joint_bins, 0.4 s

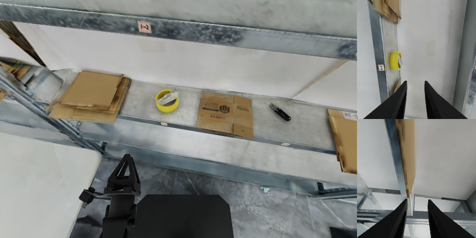R joints 30 40 5 -49 14 -58 -18, 260 -649 27, 89 -46 -1, 1 -1 100, 29. L joints -40 -11 -17 111 87 -20 23, 336 166 124, 100 3 -1, 1 0 100, 25. Torso joints 0. Base. Camera 217 23 565, 49 1 -87, 0 -100 0

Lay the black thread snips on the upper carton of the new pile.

157 140 123 93 134 125 153 77 128 128 128 128 128 128 128 66 128 128 128 128
